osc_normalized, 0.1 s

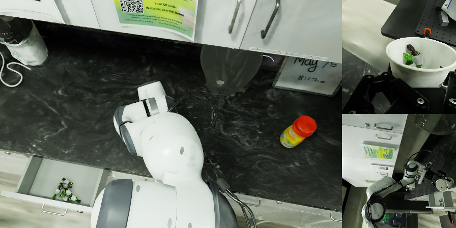R 361 -122 111, -70 -29 -66, -38 93 -1, 77. Camera 160 -94 1026, 44 0 -90, 1 -100 1

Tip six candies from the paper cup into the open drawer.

[0.008, -0.093, 0.003, -0.016, 0.019, 0.057, -0.72]
